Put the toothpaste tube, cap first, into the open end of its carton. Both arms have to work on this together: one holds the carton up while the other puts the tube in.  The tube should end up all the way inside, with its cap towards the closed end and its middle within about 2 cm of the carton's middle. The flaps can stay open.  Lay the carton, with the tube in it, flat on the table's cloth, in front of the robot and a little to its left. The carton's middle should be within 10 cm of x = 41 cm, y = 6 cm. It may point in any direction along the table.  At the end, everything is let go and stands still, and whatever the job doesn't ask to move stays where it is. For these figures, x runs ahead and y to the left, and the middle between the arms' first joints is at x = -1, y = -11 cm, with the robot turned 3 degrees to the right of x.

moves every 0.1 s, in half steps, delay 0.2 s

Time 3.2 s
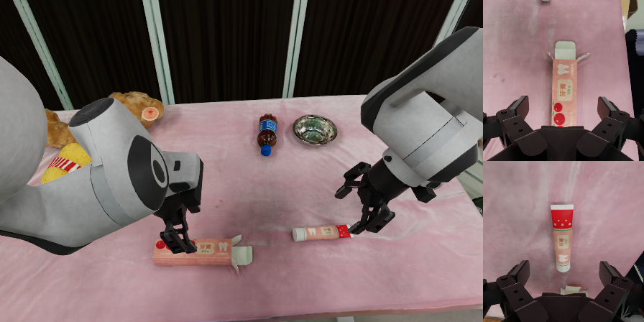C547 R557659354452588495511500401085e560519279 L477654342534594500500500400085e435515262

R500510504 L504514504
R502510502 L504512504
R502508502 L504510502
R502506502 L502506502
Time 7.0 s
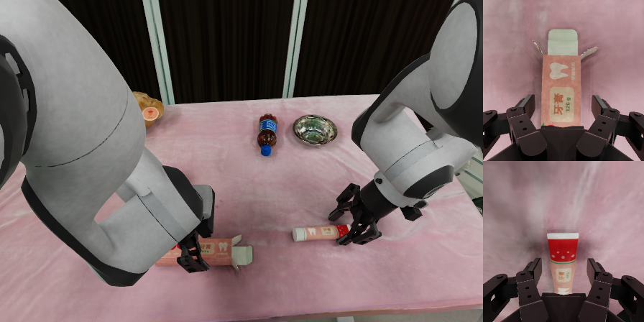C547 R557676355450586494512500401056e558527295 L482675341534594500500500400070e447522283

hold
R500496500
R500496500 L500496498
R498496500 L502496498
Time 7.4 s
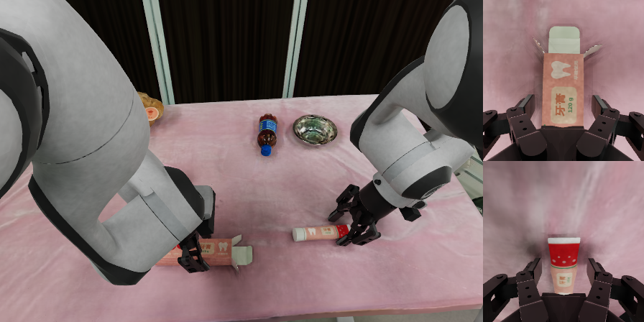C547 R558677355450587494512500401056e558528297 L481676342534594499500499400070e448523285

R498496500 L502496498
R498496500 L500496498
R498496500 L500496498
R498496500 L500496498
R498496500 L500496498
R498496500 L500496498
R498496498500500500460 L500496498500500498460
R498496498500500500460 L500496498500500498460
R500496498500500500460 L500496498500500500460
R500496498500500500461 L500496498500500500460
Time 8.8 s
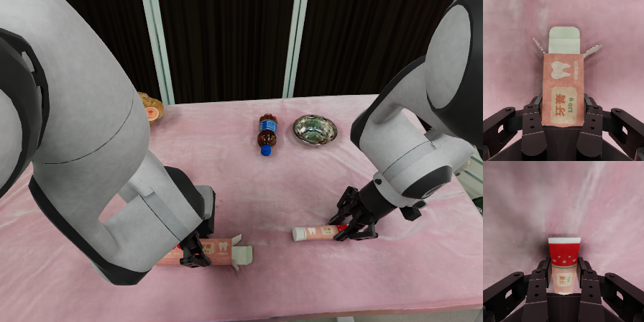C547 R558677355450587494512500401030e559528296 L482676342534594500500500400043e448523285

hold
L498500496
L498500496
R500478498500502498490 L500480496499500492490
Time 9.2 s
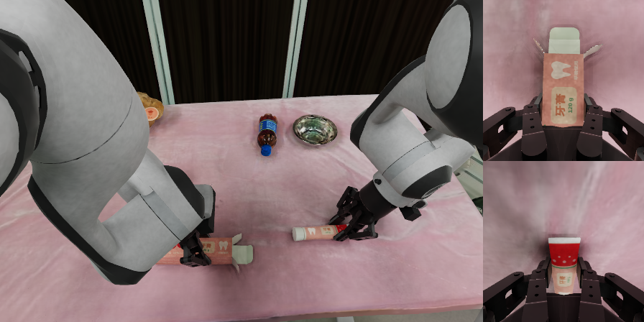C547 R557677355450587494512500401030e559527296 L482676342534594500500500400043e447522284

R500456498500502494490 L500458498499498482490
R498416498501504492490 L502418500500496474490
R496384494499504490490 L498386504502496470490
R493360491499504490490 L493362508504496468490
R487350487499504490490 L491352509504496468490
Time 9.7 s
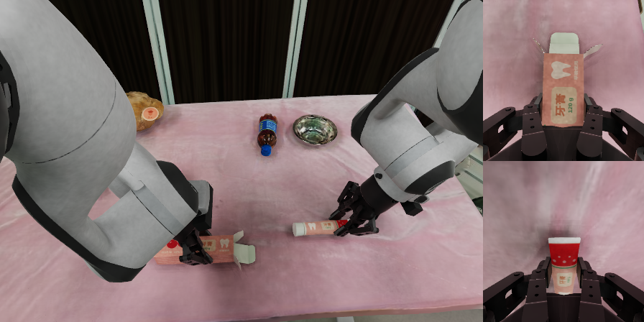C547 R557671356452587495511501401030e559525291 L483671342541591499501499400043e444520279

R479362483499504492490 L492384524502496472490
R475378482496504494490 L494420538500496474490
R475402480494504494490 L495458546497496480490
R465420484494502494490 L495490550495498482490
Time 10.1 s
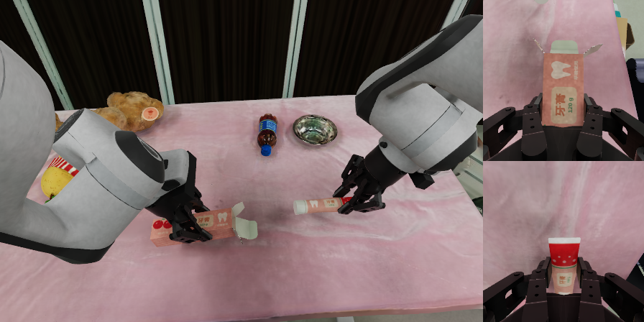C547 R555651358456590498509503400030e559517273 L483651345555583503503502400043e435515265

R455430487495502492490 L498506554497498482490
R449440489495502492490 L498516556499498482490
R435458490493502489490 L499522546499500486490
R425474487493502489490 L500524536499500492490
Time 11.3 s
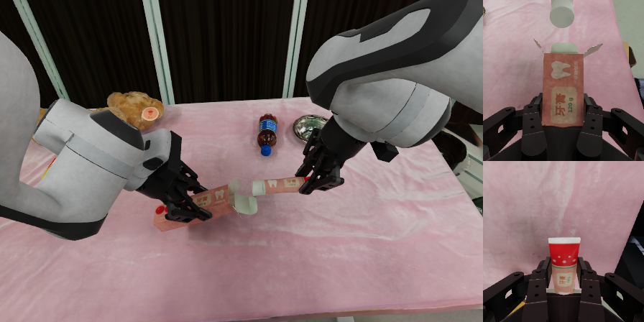C547 R531633356461592498508501400030e558514256 L483647353567575504505500400043e435516269

R486510501498504494490
R488512503498504496490 L500494496
R486514503498504496490 L500494496
R484514503498504496490 L500494496
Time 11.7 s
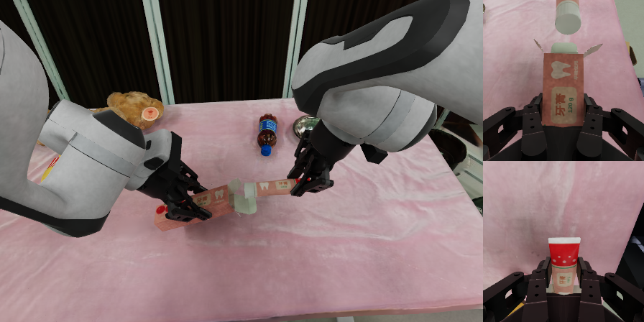C547 R527633356462593498508501400030e557514256 L483649354567575503505500400043e435517272

R482516503496504496490 L500494496
R486514503496504498490 L500494496
R492512505496504498490 L500494496
R496512506498506498490 L500494496
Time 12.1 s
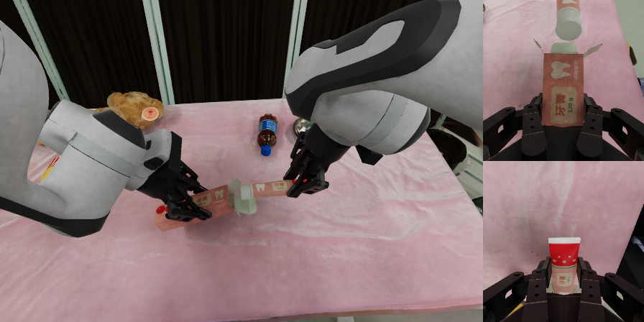C547 R525634355463593498508501400030e557514256 L483649354567575503505500400043e435517272

R497512508498506498490 L500494496
R498512506498506498490 L500494496
R496512506 L500496496
R496510506 L500498494
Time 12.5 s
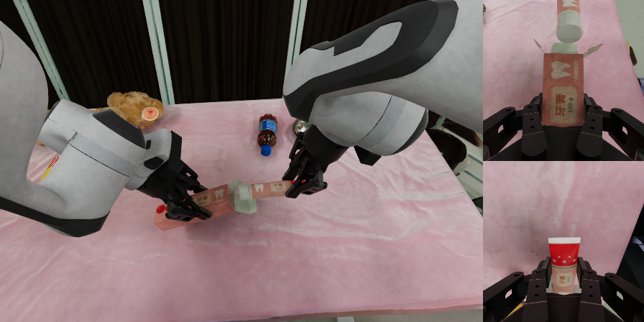C547 R525634355463593499507501400030e557514256 L483648355567574504505500400043e435517272

R498510506 L498500494
R498506504 L498502496
R500504504 L500502498
R500500504
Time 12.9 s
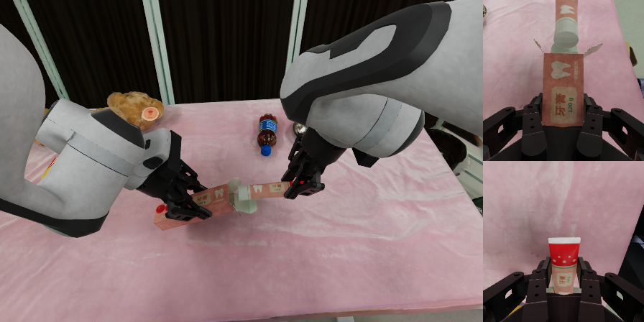C547 R525635355464593499505501400030e557514256 L483648354567574504505500400043e435517271

R500496506
R500494506
R500496504
hold
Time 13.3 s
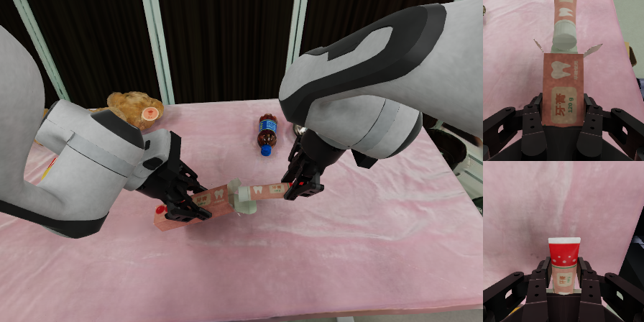C547 R525636355464593498505500400030e556515257 L483648354567574504505500400043e435516271

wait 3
R494498500498498498490
R486498499498498496490
R480500499
R478504497
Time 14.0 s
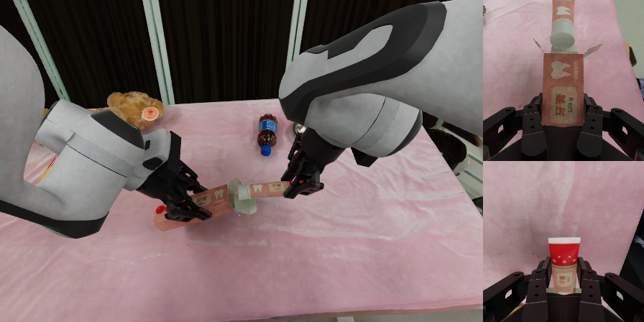C547 R524636356464593499505501400030e556515257 L483648354567574504505500400043e435516271

R482510497
R486514497
R492516499
R496518502
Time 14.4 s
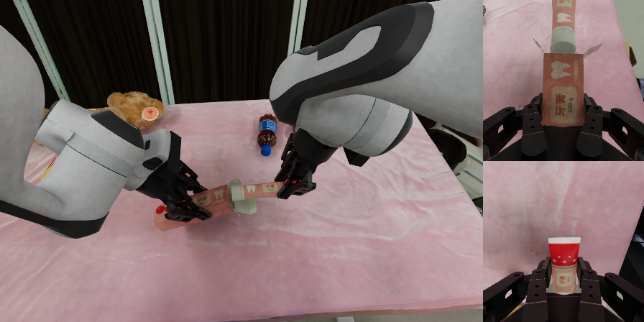C547 R521636356465594498506500400030e556515258 L483648354567574504505500400043e435516271

R498516502
R500516502
R494502502503500486490
R488490501504498476490
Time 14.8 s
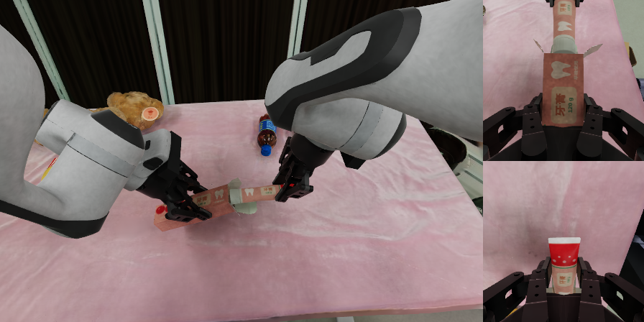C547 R520638355466594497506499400030e555515260 L483648354567574504505500400043e435516271

R482480499504498464490
R478474497505498458490
R472474492505498458490 L504498496
R469474490505498458490 L506498496
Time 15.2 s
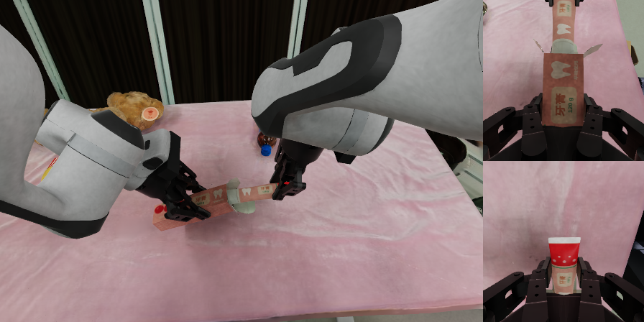C547 R518637356476597497506499400030e554515260 L482648354566575504506500400043e435516271

R473482490504498470490
R476492492503498480490
R474504496501498492490
R468516498500498498490
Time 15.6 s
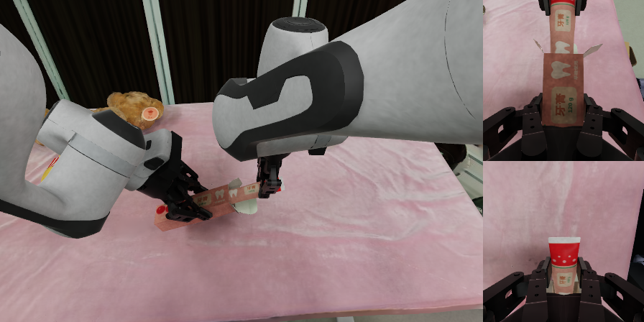C547 R511635355493600499505500400030e551515259 L483648354567574504505500400043e435516271

R460520499
R454522501
R462520502
R470514504
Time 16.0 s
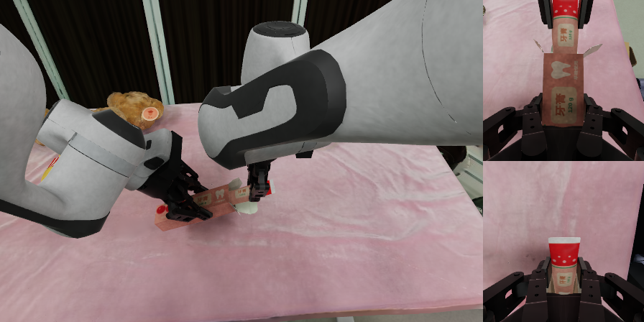C547 R506637354494600499506499400030e550515261 L483648354567574504505500400043e435516271

R484508505
R494504506
R498500504502500498519
R500500504502500498519
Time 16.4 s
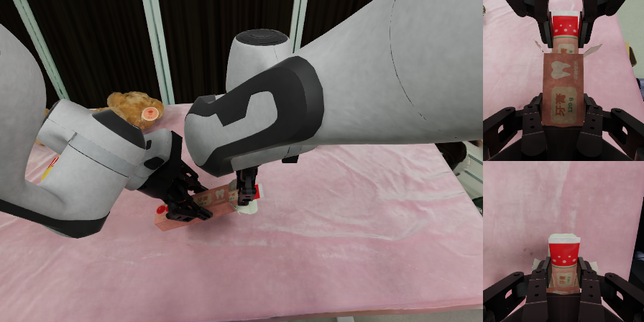C547 R501639354494600498506499400030e549516264 L483648354567574504505500400043e435516271

R500500504502500498519
R502500502502498498512
hold
R504502500
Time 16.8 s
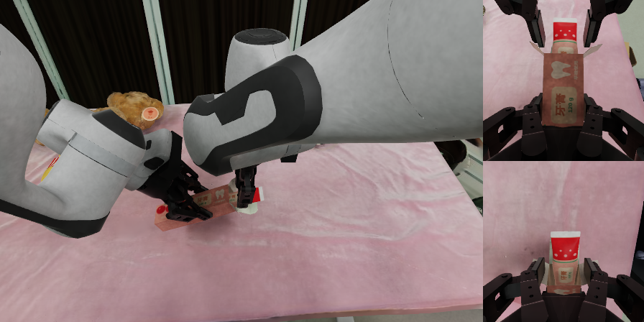C547 R501639355493600499506499400049e548516264 L483648354567574504505500400043e435516271

R506502500
R506502500
R506502500
R506502500
R504502500
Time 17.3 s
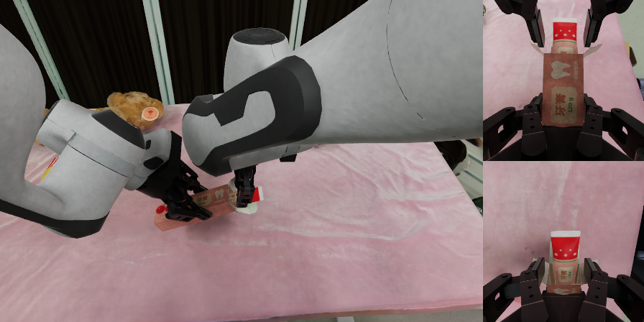C547 R501639355494600499507499400049e548516264 L483648354567574504506500400043e435516271

R524496502499502516500
R544488501498502532500
R568478500497500542500
R584468500499500542500
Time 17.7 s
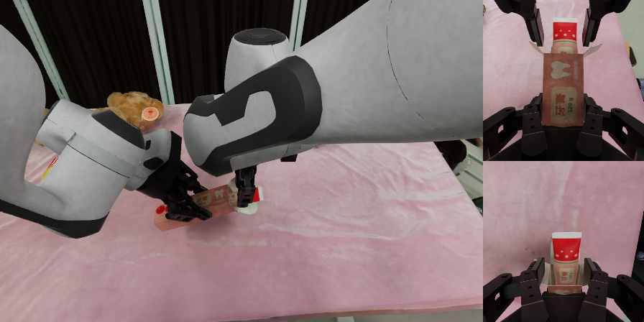C547 R501639355492600499506499400049e549516264 L483648354567574504506500400043e435516271

R581460493502500536500
R557460486502498530500
R537466478502496538500
R524472477499496544500
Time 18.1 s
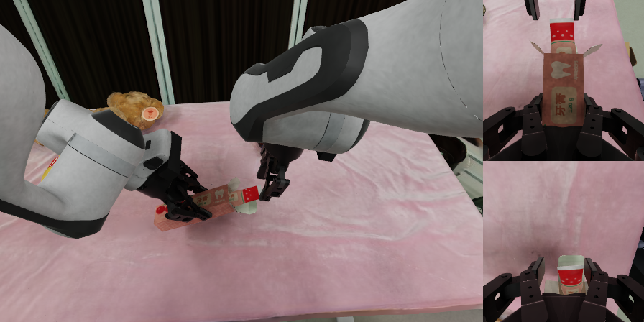C547 R514638358475597498504499400049e552515263 L483648354567574504506500400043e435516271

R515478479499496540500
R511482481499496544500
R503482484501496550500
R499482486500496556495
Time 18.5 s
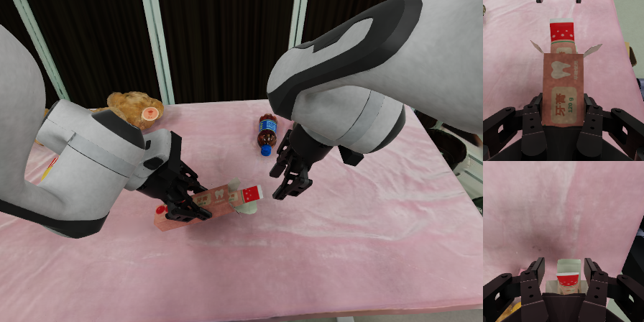C547 R519636358459591497504499400049e555515261 L483648354567574504506500400043e435516271

R501486490500496558495
R500492496500498560481
R498496502500498560486
R491496507502498562473
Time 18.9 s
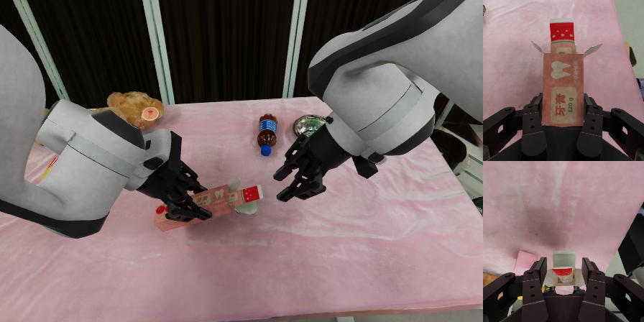C547 R521635355439579496505498400043e557515263 L483648354567574504506500400043e435516271

R489494515502498562486
R485494521504500562481
R482494523504500562494
R486492525507500547495
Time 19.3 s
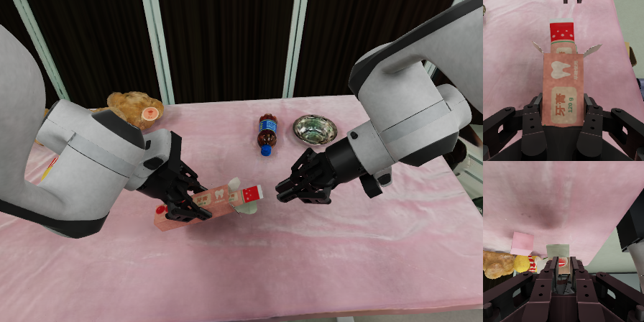C547 R521637353420559494505496400016e558517271 L483648354567574504506500400043e435516271

R490490525508500531500
R490484527511502519500
R488472525511502515500
R489468521513502513500
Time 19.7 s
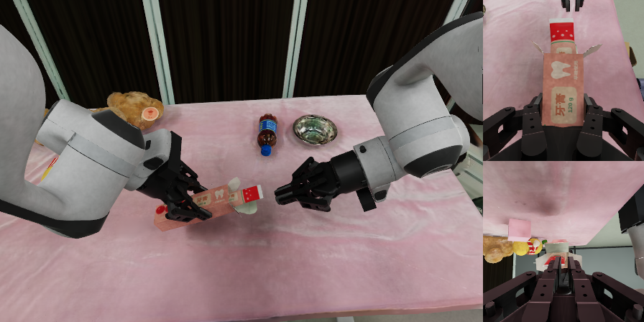C547 R521639353410544492506495400010e558520282 L483648354567574504506500400043e435516271

R489468519511502513500
R491476515509502509500
R495484508506500506500
R498492502
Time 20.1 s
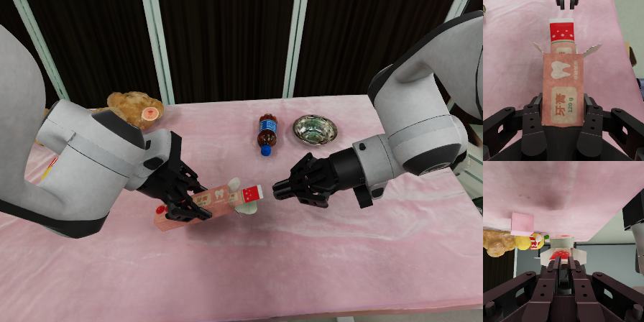C547 R519637355409540494506498400010e558521283 L483648354567574504506500400043e435516271

hold
hold
hold
hold
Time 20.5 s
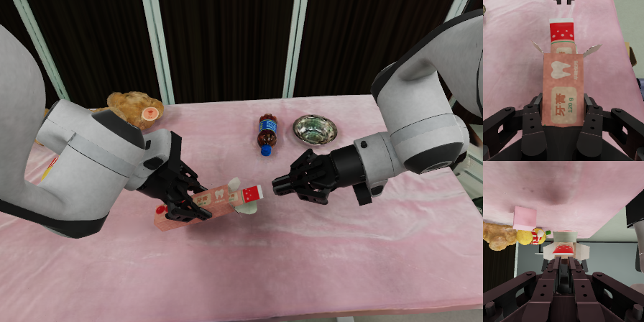C547 R519636356408538495506500400010e558521283 L483648354567574504506500400043e435516271

R492508499500500502500
R484516499500500506500
R472520498
R462526496
R454530493
R449528491
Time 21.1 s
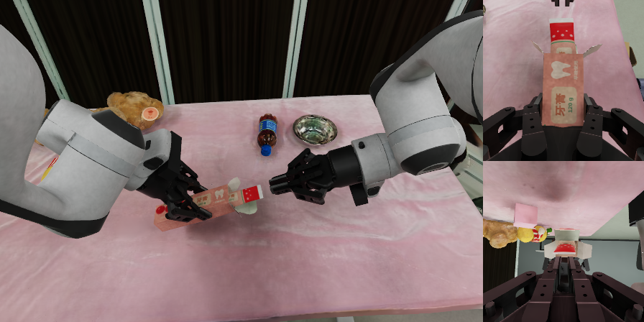C547 R517636356407536496505501400010e558521284 L483648354567574504506500400043e435516271

R449528491
R450530491
R450530491
R452530491
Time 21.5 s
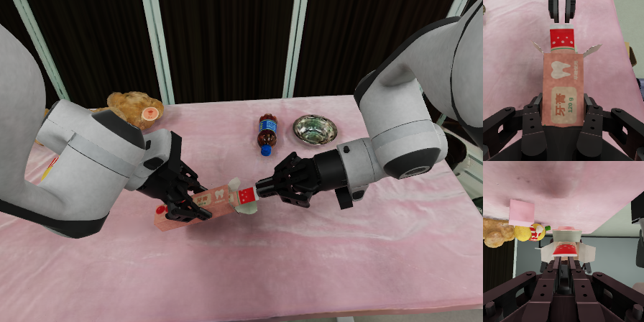C547 R510637356406534495506500400010e556522286 L483648354567574504506500400043e435516271

R466528492
R470528492
R472528492
R472528492
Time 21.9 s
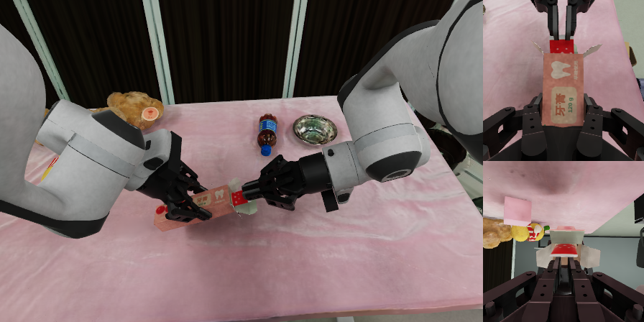C547 R503639355406534494506500400010e554522287 L483648354567574504506500400043e435516271

R478528493
R480528493
R482528493
R480528493
